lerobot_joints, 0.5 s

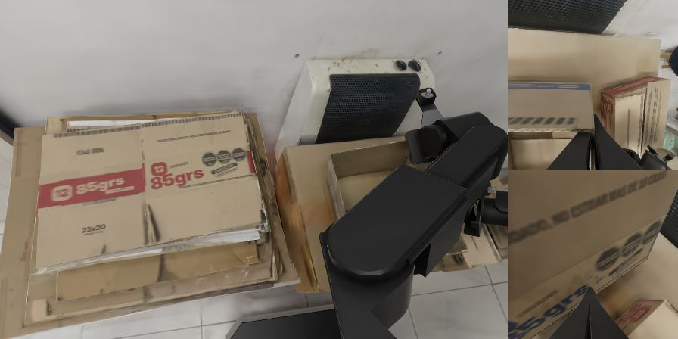R joints -24 43 41 -81 -41 34 28, 446 -195 128, 40 62 -67, 84 -54 0, 0. L joints 62 9 -71 54 89 54 -47, 553 -137 212, 27 -32 -91, 1 -94 34, 2. Camera 315 322 733, 38 -15 -92, -12 -99 11
{"right_j1.pos": -24.0, "right_j2.pos": 42.8, "right_j3.pos": 40.6, "right_j4.pos": -81.1, "right_j5.pos": -40.5, "right_j6.pos": 33.9, "right_j7.pos": 28.3, "right_grip.pos": 0, "left_j1.pos": 62.4, "left_j2.pos": 8.9, "left_j3.pos": -71.1, "left_j4.pos": 54.1, "left_j5.pos": 88.5, "left_j6.pos": 53.9, "left_j7.pos": -46.6, "left_grip.pos": 2}

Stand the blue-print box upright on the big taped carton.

{"right_j1.pos": -23.8, "right_j2.pos": 41.5, "right_j3.pos": 41.0, "right_j4.pos": -81.5, "right_j5.pos": -39.8, "right_j6.pos": 33.6, "right_j7.pos": 28.4, "right_grip.pos": 0, "left_j1.pos": 62.5, "left_j2.pos": 8.9, "left_j3.pos": -71.1, "left_j4.pos": 54.0, "left_j5.pos": 88.9, "left_j6.pos": 53.9, "left_j7.pos": -46.5, "left_grip.pos": 0}
